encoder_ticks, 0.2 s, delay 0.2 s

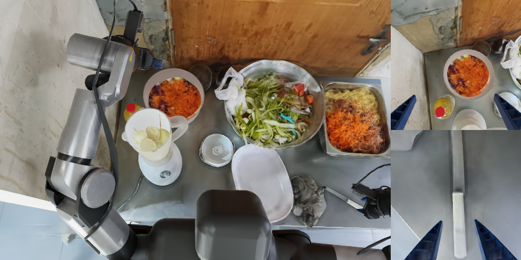R joints 24 -97 6 -68 60 -60 -8, 187 -630 47, 5 9 -100, 86 -52 -1, 42. L joints 23 164 39 -54 -31 -72 -93, 535 220 517, 57 -7 -82, -15 -99 -2, 101. Camera 47 52 1261, 34 0 -94, 3 -100 1
2319,947,2112,1279,2726,1369,1962,42,2312,3912,2491,1430,1693,1233,987,101

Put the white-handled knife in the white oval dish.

2211,1015,2174,1306,2800,1365,1979,42,2312,3912,2491,1430,1693,1233,987,101
